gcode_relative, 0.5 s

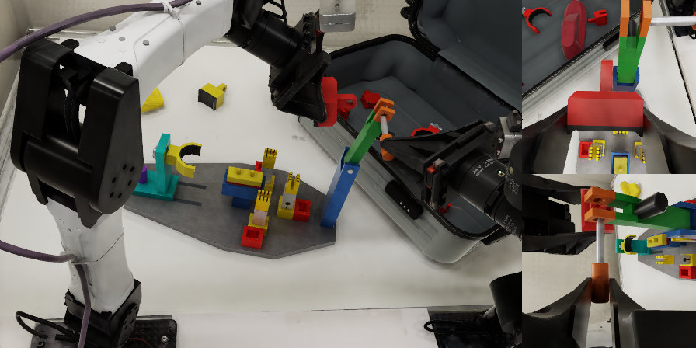R 145 -71 291, 88 42 -22, -8 -33 -94, 16. L 259 3 274, -14 -89 -44, -99 16 0, 58. Camera -252 190 710, 63 -15 -76, -8 -99 13

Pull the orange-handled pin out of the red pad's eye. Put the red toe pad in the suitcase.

T1 G91 G1 X0.3 Y0.2 Z0.1 A0.0 B0.0 C0.0 S0.0
T2 G91 G1 X115.1 Y-54.8 Z-48.3 A8.1 B1.6 C21.2 S17.8
